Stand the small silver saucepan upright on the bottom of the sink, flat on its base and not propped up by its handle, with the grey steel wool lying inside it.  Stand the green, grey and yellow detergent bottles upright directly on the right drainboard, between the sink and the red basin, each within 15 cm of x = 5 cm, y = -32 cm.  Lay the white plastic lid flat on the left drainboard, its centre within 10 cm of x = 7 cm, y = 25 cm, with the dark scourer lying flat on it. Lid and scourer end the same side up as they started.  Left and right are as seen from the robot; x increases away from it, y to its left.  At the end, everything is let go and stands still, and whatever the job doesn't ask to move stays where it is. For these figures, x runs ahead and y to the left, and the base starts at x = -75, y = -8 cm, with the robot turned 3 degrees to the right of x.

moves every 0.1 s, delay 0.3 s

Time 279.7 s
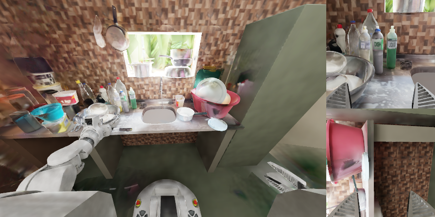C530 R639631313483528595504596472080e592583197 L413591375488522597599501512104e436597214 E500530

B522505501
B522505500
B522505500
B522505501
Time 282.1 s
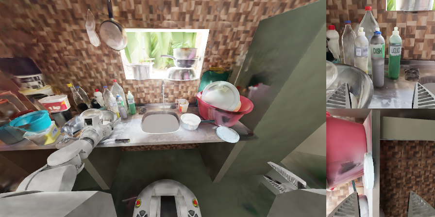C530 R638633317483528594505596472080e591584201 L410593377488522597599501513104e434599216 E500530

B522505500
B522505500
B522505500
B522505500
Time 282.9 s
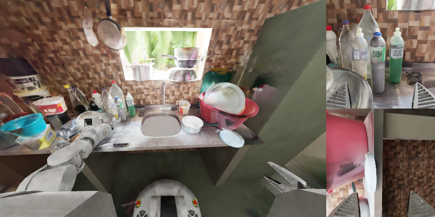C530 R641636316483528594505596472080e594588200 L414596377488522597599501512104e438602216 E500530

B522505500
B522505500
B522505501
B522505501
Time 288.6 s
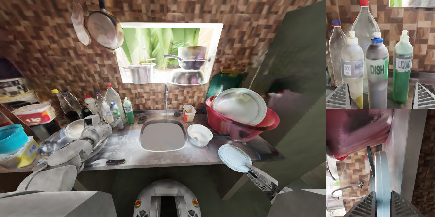C530 R603627314460510591504599491023e587584193 L412594373487522597599501513104e436600213 E500530

R430501498498486498490
R430500499499487499490
R431499502499487499490e499500499
R432499506499487499490e502503503
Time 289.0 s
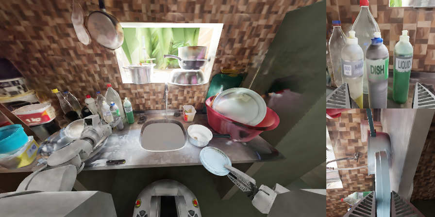C530 R576627313443513581508599490023e584581189 L412594373487522597599501513104e436600213 E500530

R435496513499489498490
R435495518500490498490
R437493523500490499490
R439493528500491499490
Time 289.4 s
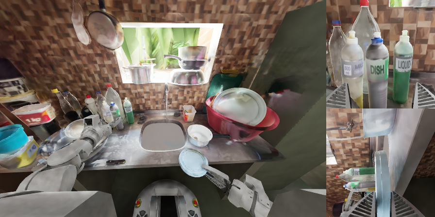C530 R547628313429516569511599488023e583583190 L412594373487522597599501513104e436600213 E500530

R440493532501491498490
R442492537501493498490e496526539
R444492540501494498490e493525543
R445492540501494497490
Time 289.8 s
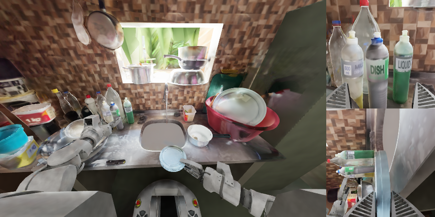C530 R521628321421520558515598487023e579591198 L412594373487522597599501513104e436600213 E500530

R446492541501494498490
R446491542501494499490
R445492543500494498490
R445491543500494498490
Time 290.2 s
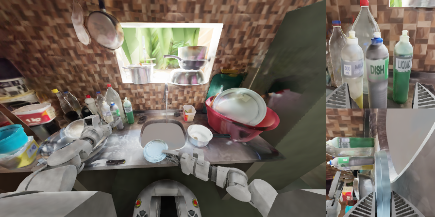C530 R496627334416523549520597488023e575600215 L412594373487522597599501513104e436600213 E500530

R445490543501494499490
R444491543501494499490
R443497539500495498490
R441500536500496498490
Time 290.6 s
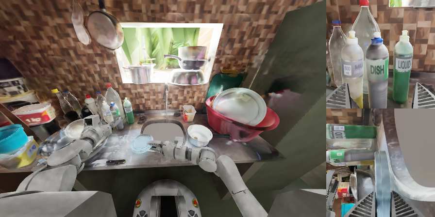C530 R473625348412526540523597489023e566606237 L412594373487522597599501513104e437600213 E500530

R454509522
R468514511
R485513504501500500525
R495504502500500500525
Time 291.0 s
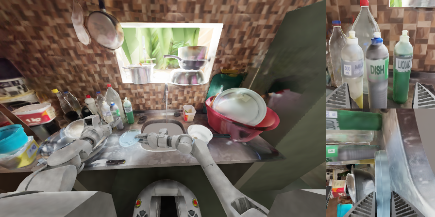C530 R450626361410528534526596490023e555605257 L412594373487522597599501513104e437600213 E500530

R500501502500500499521
hold
hold
hold
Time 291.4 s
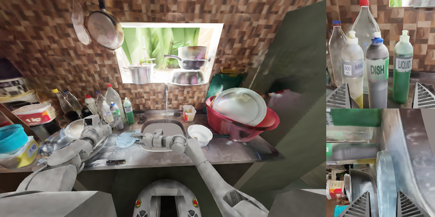C530 R444630363410528534526596490044e552604260 L412594373487522597599501513104e437600213 E500530

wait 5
R505499497
R510499495
R524498492
R534498490501501499500
R542492506504509493506
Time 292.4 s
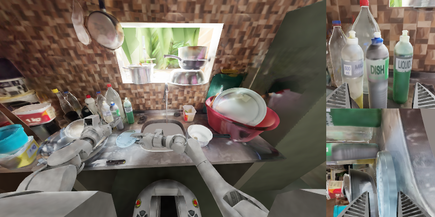C530 R445629362410528534526596490045e552604259 L412594373487522597599501513104e437600213 E500530

R545484523507516487506
R546479533509520485509
R545476536509520485507
R544476536509520485508
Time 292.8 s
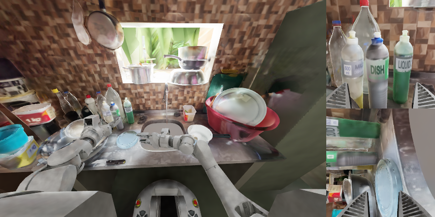C530 R458626364415533542532594492049e556606253 L412594373487522597599501513104e437600213 E500530

R543475536510519485506
R545479539509517484508
R547483542508516482506e485496513
R549485546508514479508e485495523
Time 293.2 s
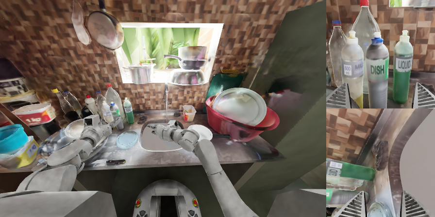C530 R477618379440542568551586492059e553606247 L412594373487522597599501513104e437600213 E500530

R547488547507511478506
R547498549505507476507
R548504550504505475505e499492540
R549509550502503473506e498489541
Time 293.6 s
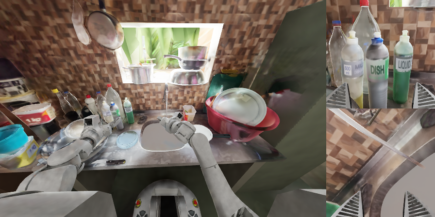C530 R497613397470547583571569487068e548604253 L412594373487522597599501513104e436600213 E500530

R545513549500501474500
R546512550500501474506
R548513550500500473500
R537508539500500479500e500485530
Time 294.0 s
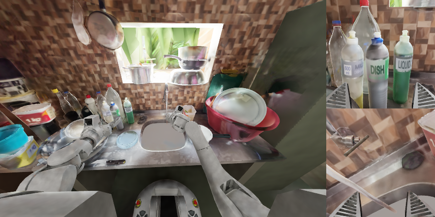C530 R516618416493550586590540484075e549601269 L412594373487522597599501513104e436600213 E500530

R529504528500500486500e494488518
R509503511500500494500
R504500504
hold
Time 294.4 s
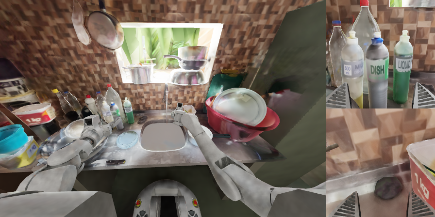C530 R532623433510550586598509484079e552595283 L412594373487522597599501513104e436600213 E500530

R502499500
R502498500
R502498500
hold
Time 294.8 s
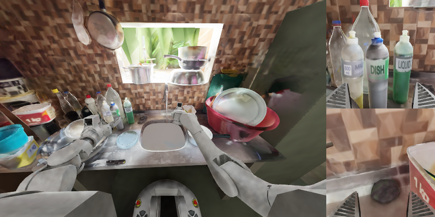C530 R534623435511550586598506483079e550594285 L412594373487522597599501513104e436600213 E500530

hold
hold
hold
hold
R501504504
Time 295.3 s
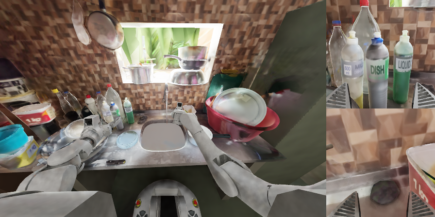C530 R534623435512549586598506483079e550594285 L412594373487522597599501513104e436600213 E500530

R502507509500501500500
R503510519500503501500
R502513526500504501500
R502514529501504501500
R501513529501504501500e482477522
R501509521e485481517
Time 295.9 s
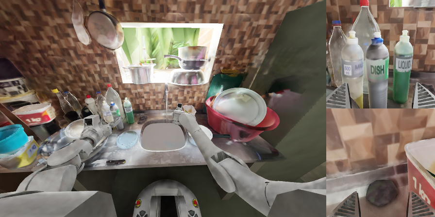C530 R536628440515550585598506480079e549592288 L412594373487522597599501513104e436600213 E500530

R498506514
R500505509
R501503507
R500500505501501501495
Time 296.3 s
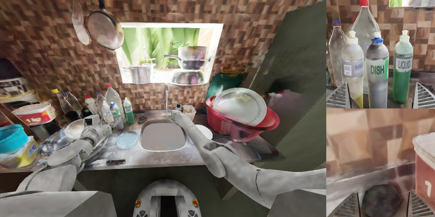C530 R537634449518550585597506476080e544585294 L412594373487522597599501513104e436600213 E500530

R500499504500501501495
R500498503500500501490
R500498502500500500490
R500499501500500500490
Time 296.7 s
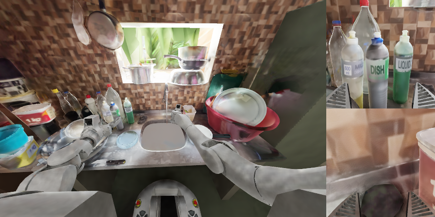C530 R537636451518550585597506475076e543583296 L412594373487522597599501513103e436600213 E500530

R500499501500500501490
R500499501500500501490
R500499501500500500490
R499499501500500500490
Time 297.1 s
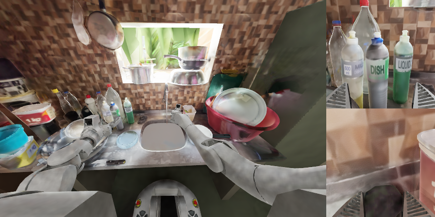C530 R537635451518550585597507475060e542583297 L412594373487522597599501513103e436600213 E500530

R499500500500500500495
R499500500500500500495
R499497499500500500495
R499495497500500500505
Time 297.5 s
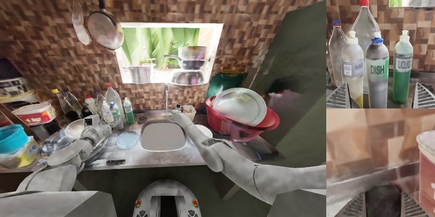C530 R537635451518550585597507475055e542582297 L412594373487522597599501513103e436600213 E500530

R497485488
R497477480
R497480480
R499487483
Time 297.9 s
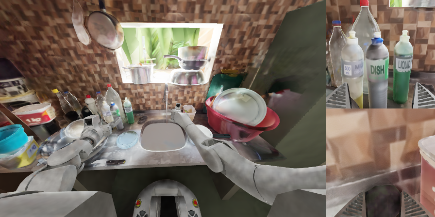C530 R536632451518550585597507475055e542583296 L412594373487522597599501513103e436600213 E500530

R500495490
R502501496
R502503498
R502502499
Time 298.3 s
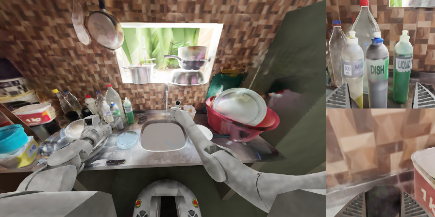C530 R535624444518550585597507475055e543587292 L412594373487522597599501513103e436600213 E500530

R502502499
R502502499
R502502499
R502501499
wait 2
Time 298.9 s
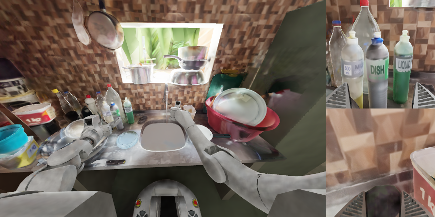C530 R535624444518550585597507475055e543587291 L412594373487522597599501513103e436600213 E500530

hold
R499497494501496500500
R499494487501491499500
R499492474501483498500
R498488465501477497500
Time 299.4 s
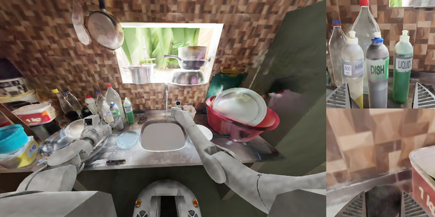C530 R535624443518550585597507476055e545589290 L412594373487522597599501513103e436600213 E500530

R502488459501476496500
R503487459502476496500
R507488454501475496500
R512490450500475495500
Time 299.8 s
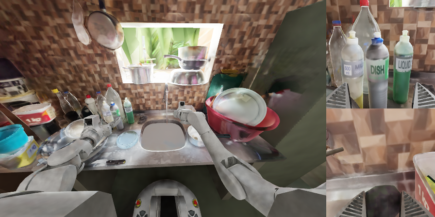C530 R533619433496548588600506502055e560596282 L412594374487522597599501513103e436600213 E500530

R522496446497479494500e566489474
R531501442495483494500e560484471
R534506441493487494500
R537511442492490494500
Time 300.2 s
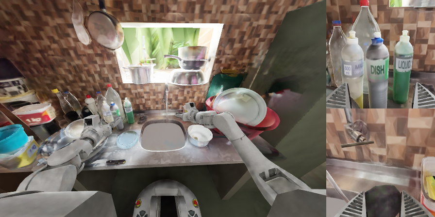C530 R536613414467548582593502536055e587597273 L412594373487522597599501513103e437600213 E500530

R537512442492491494500
R536513441492491494500
R528528450492491495500e535471460
R520542459493492496500e524477462
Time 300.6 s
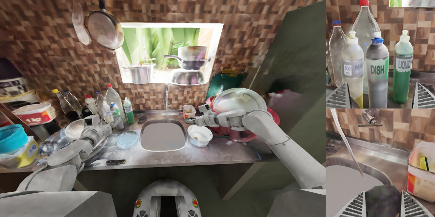C530 R551612392457556571586499552055e608589261 L412594373487522597599501513103e437600213 E500530

R514546479496497497500
R504546493
R499527499499500500519
R501507501500500500519
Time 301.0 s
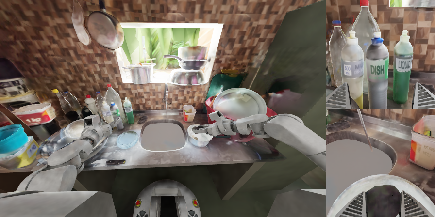C530 R561622375454565561579499561054e620580248 L412594374487522597599501513103e437600213 E500530

R501501501500500500512
hold
hold
hold
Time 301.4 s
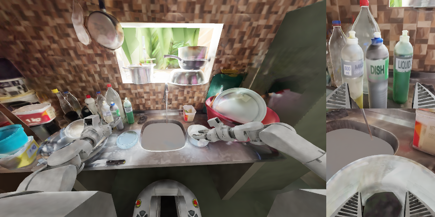C530 R561631374454566560579500561071e620581245 L412594373487522597599501513103e437600213 E500530

hold
hold
hold
hold
hold
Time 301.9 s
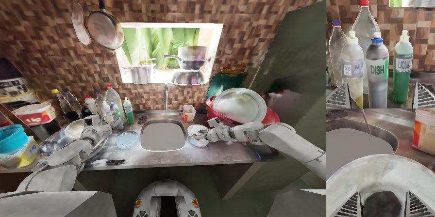C530 R562631374454566560579500561073e620580245 L412594373487522597599501513103e437600213 E500530

R501490499
R502479497
R502462486502496500495
R502454476503492499495
R498476461505485497490
R494496453508479497490
R492508449508478497490
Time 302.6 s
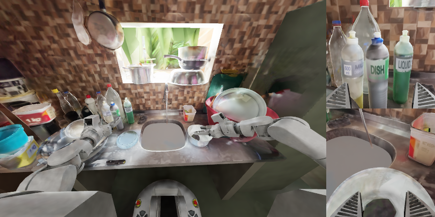C530 R564618372453564561578497563069e622578243 L412594373487522597599501513103e437600213 E500530

R495509451508479497490
R497506464506485498490
R499504476504490499495
R501501489502495499500
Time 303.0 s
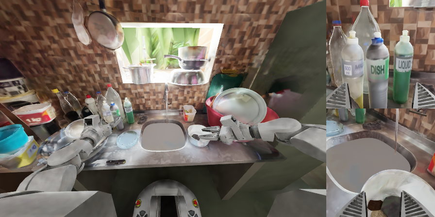C530 R562613356439559553556484581053e624572229 L412594373487522597599501513103e437600213 E500530

R502500497
hold
hold
hold
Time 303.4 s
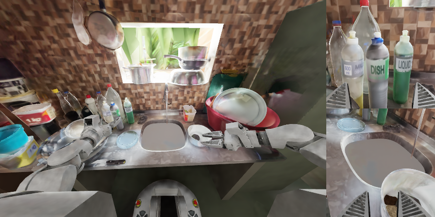C530 R561614348433557548545479587046e623572222 L412594373487522597599501513103e437600213 E500530

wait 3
R493510506
R485520511
R480525518501500500495
R478527522501500500495
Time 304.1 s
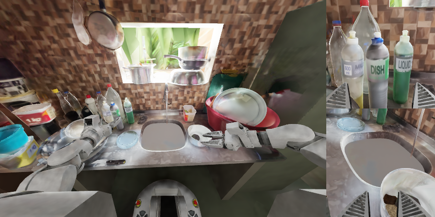C530 R561615348434557548545479587046e623572222 L412594373487522597599501513103e437600213 E500530

R488513516501500500460
R498498510502501499460
R500498503501501500480
R500500501500500500489
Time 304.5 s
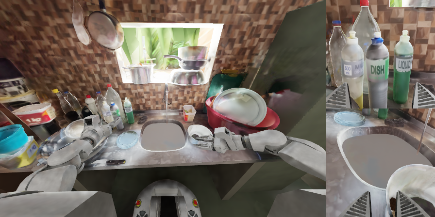C530 R553626353433558547545480587031e623574228 L412594373487522597599501513103e437600213 E500530

R500500500500500500489
R500500500500500500489
R495491499
R490482498
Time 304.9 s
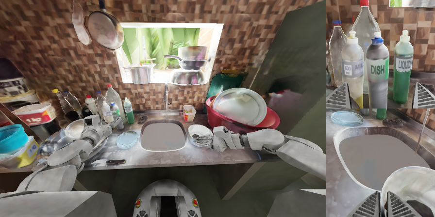C530 R553625354434557548545479587011e623574229 L412594373487522597599501513103e437600213 E500530

R486477497
R485477496
R490486497
R496495498
hold
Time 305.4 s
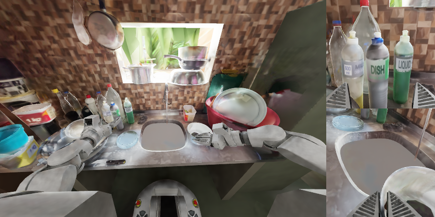C530 R549619354434558548545479587011e624573229 L412594373487522597599501513103e437600213 E500530

R499498500
R498498500
R498498500
R499498500
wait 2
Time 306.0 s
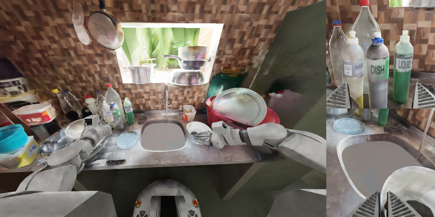C530 R548617353434558548545479587011e624573230 L412594373487522597599501513103e437600213 E500530

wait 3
R490500506500502500490 L506501508500498499495
R480500511500504500490 L512502516499496499495
R461499520500508500490 L522503531499492499495
R448498530501511500490 L529503543498488499500
R443493536502511499490 L533501549498487499495
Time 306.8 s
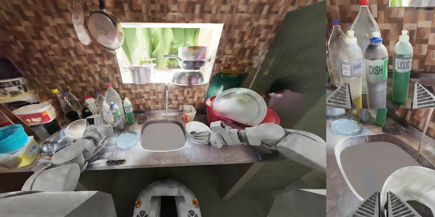C530 R545617354435557550547479586011e624573232 L414594375486523596599500515100e438601216 E500530

R445486543504512499490 L532499550499487499500
R442480547505512499490 L525499539499490499500
R438478545504512501490 L518496528500494499500
R435480543503512502490 L508496514501497499500e499499519
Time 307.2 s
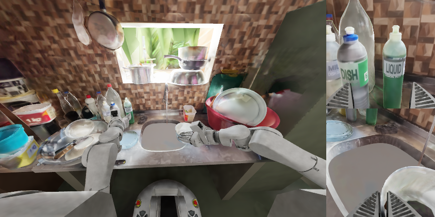C530 R525623363444560557560482578011e617582248 L426597392470527592595501531094e447606237 E500530

R435487540502512502490 L503496506e489500508
R434489537502512502490 L499496502
R434492535501513502490 L500497501
R440508530501511501490 L501498501
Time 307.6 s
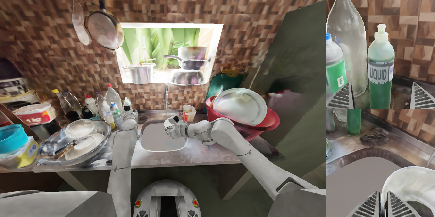C530 R502620378456559568573479565011e587598269 L432598401463528589592499539093e454606251 E500530

R445524525500509501490e454491509 L501498501
R469545516500505501490e489498501 L501498501e491500503
R489557508 Le489500503
R502566503 L498498500
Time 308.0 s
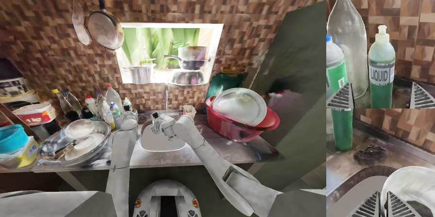C530 R478623391469558575583479551011e556600275 L432597401463528589592500539093e452606251 E500530

R502567500
R502546500
R502527500
R500510501501500500519
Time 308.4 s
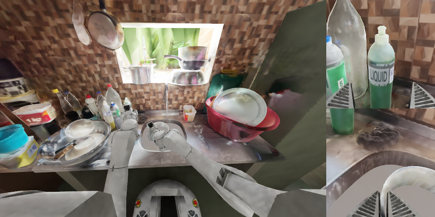C530 R472646394470557576585480549011e556601273 L432597401463527589592499538093e450606251 E500530

R499504500501500499519 Le494500502
R498501499501499499516 Le494500502
R498501499
hold
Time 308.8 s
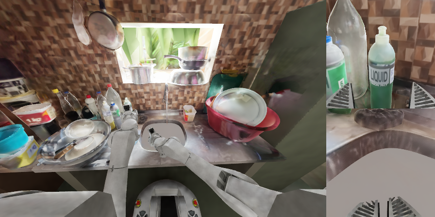C530 R473656394471557576585480548020e557602271 L432597401463527589592499539093e449606251 E500530

R498500499
R498500500
hold
hold
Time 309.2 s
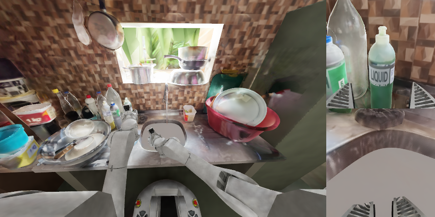C530 R473656394471557577585479548029e557602271 L432597401463527589592500539093e448606252 E500530

hold
hold
R501489495 L497502510
R503479490 L493503519
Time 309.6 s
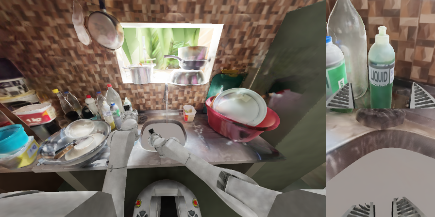C530 R473656394470557577585479549029e557602271 L432597401463527589592499539093e448606252 E500530

R515463481500502501500 L485507536500500501491
R523451474501502502500 L480508550500500501491
R541462475504504506500 L482504545
R559477479507507510500 L487499534
R569488479509508510500 L493499518500500500460
